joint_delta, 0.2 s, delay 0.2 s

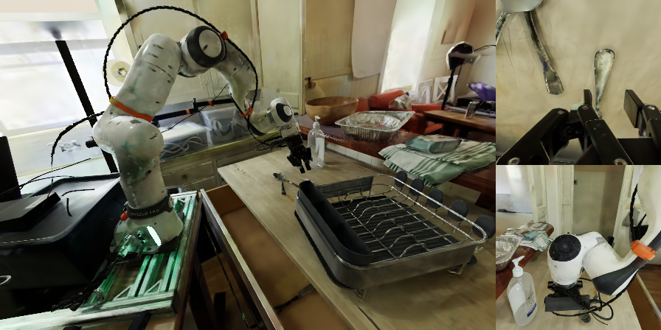R joints 46 41 -16 -102 -29 137 116, 592 263 58, 23 -41 -88, 87 49 0, 38. Camera 286 -556 514, 5 90 -43, 99 -10 -11

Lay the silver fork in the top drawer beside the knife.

R495525503508500516506501
